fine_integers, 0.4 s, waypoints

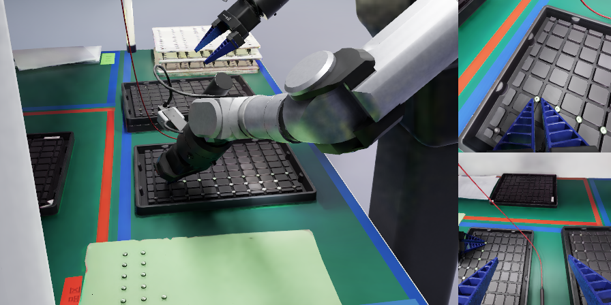R 328 -386 230, 81 11 -58, 12 -99 -2, 103. L 424 -164 25, 34 -62 -71, -88 -48 0, 13. Camera 467 914 616, -14 -89 -44, -99 15 0
32779,-38552,22976,-27263,-1479,-14024,10340,42449,-16361,2468,22279,-13257,9254,1294

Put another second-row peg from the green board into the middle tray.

32764,-38563,22973,-27267,-1490,-14023,10340,42458,-16102,2962,22295,-13259,9256,1230
